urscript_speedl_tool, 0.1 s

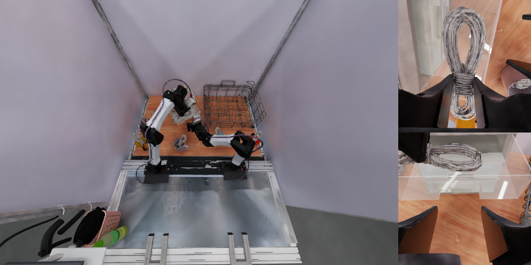R -47 762 496, -45 10 89, 89 0 45, 61. L -122 711 540, 23 93 30, 52 14 -84, 29. Camera 936, 2 88 47, 100 -2 0

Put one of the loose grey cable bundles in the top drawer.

speedl(in_tool([0.000, 0.000, 0.000, 0.00, 0.00, 0.00]), a=5) # right
rq_move(75) # right
speedl(in_tool([0.011, -0.020, 0.030, 0.04, 0.02, 0.03]), a=5) # left
rq_move(255) # left
